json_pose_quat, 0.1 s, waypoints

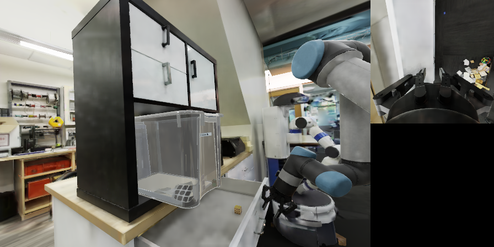R 481 -233 -97, 46 -2 -89, -89 4 -46, 40. Camera 398 527 281, 55 -83 4, -83 -55 -6
{"arm": {"position": [0.481, -0.233, -0.097], "rotation": [0.166, -0.671, 0.702, -0.171], "gripper": 0.040}}

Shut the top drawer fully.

{"arm": {"position": [0.501, -0.233, -0.103], "rotation": [0.163, -0.672, 0.702, -0.167]}}
